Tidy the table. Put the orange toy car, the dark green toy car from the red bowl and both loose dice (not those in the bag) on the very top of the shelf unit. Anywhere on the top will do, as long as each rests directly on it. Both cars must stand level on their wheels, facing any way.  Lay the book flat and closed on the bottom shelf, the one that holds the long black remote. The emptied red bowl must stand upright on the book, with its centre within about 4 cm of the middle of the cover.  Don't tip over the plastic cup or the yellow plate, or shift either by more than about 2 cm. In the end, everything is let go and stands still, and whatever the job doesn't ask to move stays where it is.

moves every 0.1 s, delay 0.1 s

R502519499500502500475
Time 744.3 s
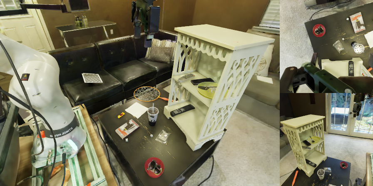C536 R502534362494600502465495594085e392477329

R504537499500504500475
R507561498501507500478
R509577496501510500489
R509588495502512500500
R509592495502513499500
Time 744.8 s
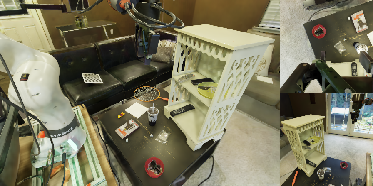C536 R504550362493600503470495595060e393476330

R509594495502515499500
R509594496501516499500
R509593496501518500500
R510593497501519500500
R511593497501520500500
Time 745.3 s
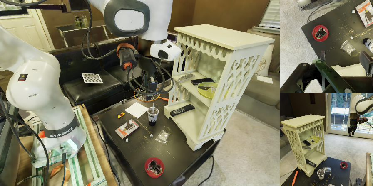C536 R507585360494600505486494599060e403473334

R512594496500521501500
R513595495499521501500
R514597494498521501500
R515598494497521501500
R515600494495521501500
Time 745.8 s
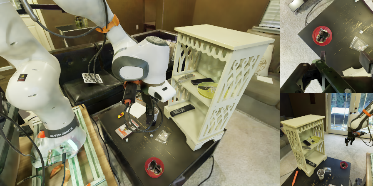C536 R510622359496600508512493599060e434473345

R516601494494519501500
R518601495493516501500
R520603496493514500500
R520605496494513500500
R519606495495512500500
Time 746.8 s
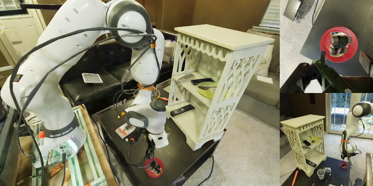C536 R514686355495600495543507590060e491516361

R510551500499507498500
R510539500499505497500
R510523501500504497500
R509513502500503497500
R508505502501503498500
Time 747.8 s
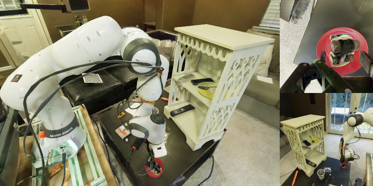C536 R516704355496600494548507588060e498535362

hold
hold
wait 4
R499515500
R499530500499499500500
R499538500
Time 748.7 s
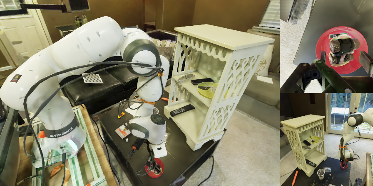C536 R516705355496600494549507587060e498537361

R500541500
R502536500
R504531500
R505526501
R505523501
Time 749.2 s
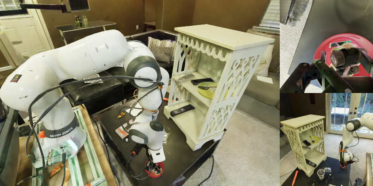C536 R515717355495600494549508587060e499548362

R501519498
R501514497
R502508498
R503503498
R503501498
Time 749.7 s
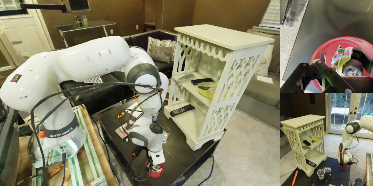C536 R515722355496600494549507587060e500553362

R503500498
R502501498
R501501497
R500501497
R500500498
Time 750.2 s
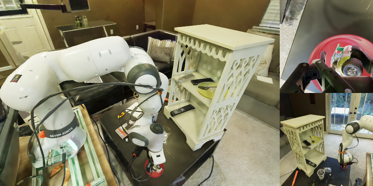C536 R516722355496600494549507587060e500553362

hold
hold
hold
hold
hold
hold
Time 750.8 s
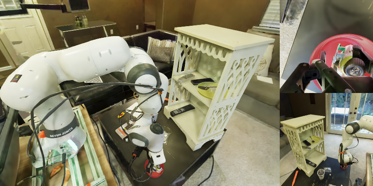C536 R516722355496600494548508587060e500553362

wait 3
R500486500
R500472500
R500456501501506500500
R499442503501512500500
R498463505501517501500
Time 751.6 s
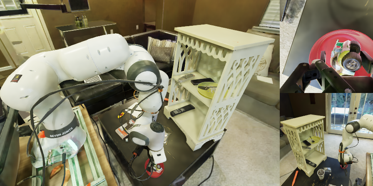C536 R518718355498600493550507586060e499550362

R496488507501518502500
R492508508502513503500
R490519508502508503500
R492523507502505503500
R495524506502504502500
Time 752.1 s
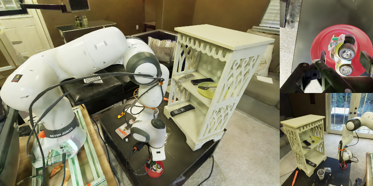C536 R519714355497600493563507578060e499546363

R497523506502503502500
R499523506502502502500
R499517506
R499511506
R499506506
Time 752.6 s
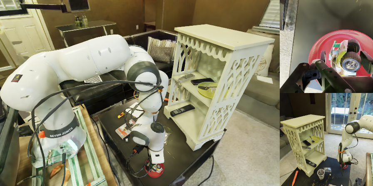C536 R518721355497600493563507577060e499552363

R499503505
R498501505
R497501505
R497501505
R498501504
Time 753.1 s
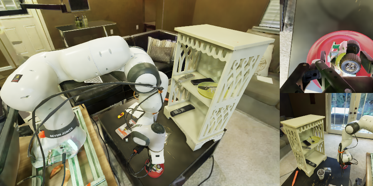C536 R518722356496600494564507576060e499553363

R499500503
hold
hold
hold
hold
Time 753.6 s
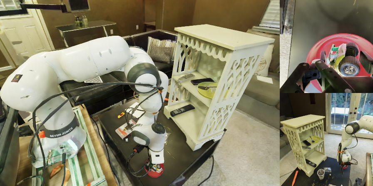C536 R518722357495600495565507576060e499553363

hold
hold
R500484499
R500469499
R500453499500494500500
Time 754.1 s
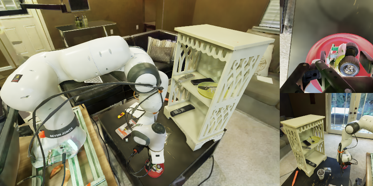C536 R518721357495600495564507576060e499552363

R498439498500487500500
R495449494500476501500
R492464489499468501500
R490491488499470501500
R489512487499474501500
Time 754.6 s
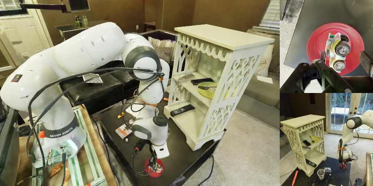C536 R520708357497600495542506591060e499542362

R492523490499483500500
R496528492498490498500
R501528494498494497500
R504527496498496497500
R506525496498497497500
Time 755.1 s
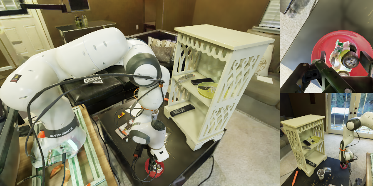C536 R516716355495600495530507595060e500546361

R507524496498498497500
R506518495498498497500
R506512495498498497500
R505507495498498497500
R505503495498498497500
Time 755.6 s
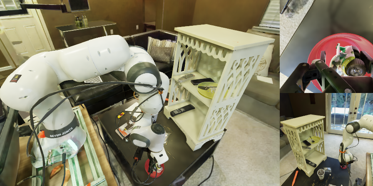C536 R516721355495600495530506595060e500552361

R505502495498498497500
R503502496498498497500
R501501497
hold
hold
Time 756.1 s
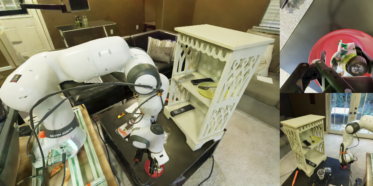C536 R518722354498600493527507596060e500553361

hold
hold
hold
hold
hold
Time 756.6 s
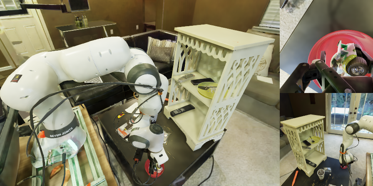C536 R518722354498600493528507596060e500554362

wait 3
R500499502501501501460
R500498503501501501460
R501498504501500501460
R499499504500500501460
R499499504500500501460
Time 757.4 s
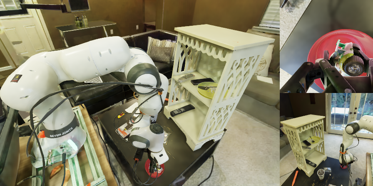C536 R518722354499600493528507596050e500553362

R499499504500500501460
R499483502
R499467501
R499440500502497501490
R498417500503494500490
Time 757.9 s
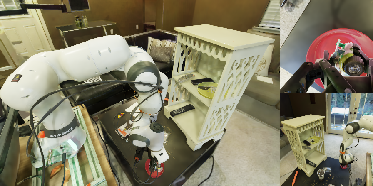C536 R519719355499600493528507596050e499550362

R498400504504488500490
R497390508506483499490
R498388516507479500490
R498390523508477500490
R499393530507475500490
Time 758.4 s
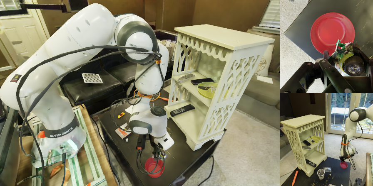C536 R523689358504600497513503599050e493522359

R502396535506473500490
R503398537505471499490
R505399537504469498490
R505400537502467497490
R506401536500466495490
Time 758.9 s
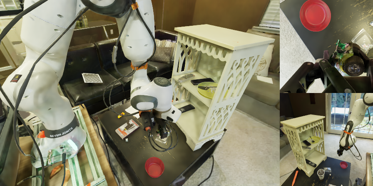C536 R529651373507600506478496597050e472491356

R507402535498465494490
R507403535496464493490
R508404533493464491490
R509405532490464489490
R512406532487465487490
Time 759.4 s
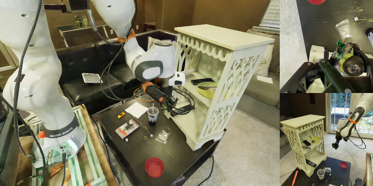C536 R534621387515599506443504582050e449477354

R514406533486465485490
R517406534484467484490
R518406534483469483490
R519406534481472481490
R521407535480475479490
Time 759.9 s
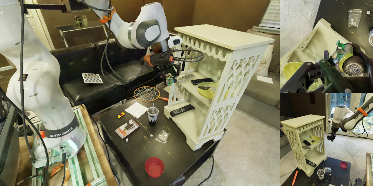C536 R540585402537593498419534547050e428471350

R522407536480478478490
R522408537480482478490
R523408538482486478490
R524409540483489477490
R525410542484491478490
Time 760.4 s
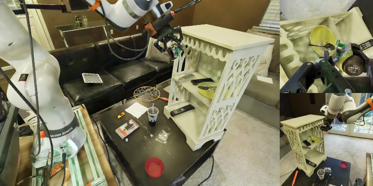C536 R546555415562578491424562518050e419470350

R526411543485493478490
R533417545487495480490
R541424548488497481490
R556445548490499483490
R569464548492500484490
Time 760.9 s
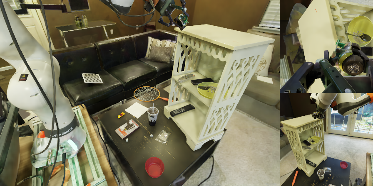C536 R554524430583555486445583499049e421471353

R578487544493500486490
R583501541494500487490
R583509538496501492490
R581510537498501495490
R571507534
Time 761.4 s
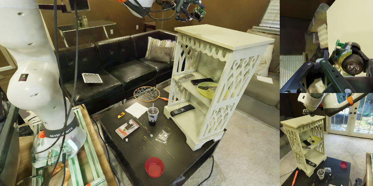C536 R578520443592537484461592489049e443476363

R563504530
R551501524
R542499519499502501460
R530496512498501501460
R520495507497501501460
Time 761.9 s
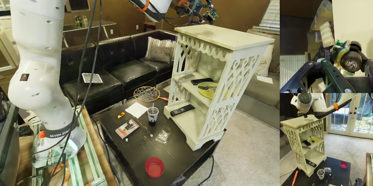C536 R596524451592536485463592492046e460486370

R513494503497501501490
R509494501497501500490
R507494500497501500490
R506495499497501501490
R506496499497501501490
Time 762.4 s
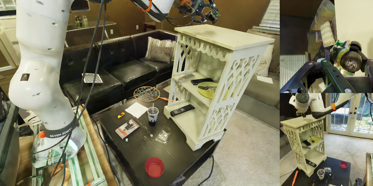C536 R599523453592536484463592491046e463488372

R504499500
R502501500
R501502500
hold
hold
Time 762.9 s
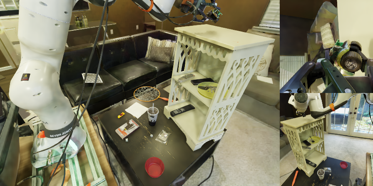C536 R601523453592535483463592489046e464490373

R498500499
R498500499
R498500499
hold
hold
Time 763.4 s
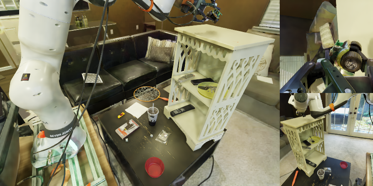C536 R601523453592536483462592490046e465490373

hold
R498507499
R498514499
R498521499
R498526499
R499521499
R499513500
R500506500502500497490
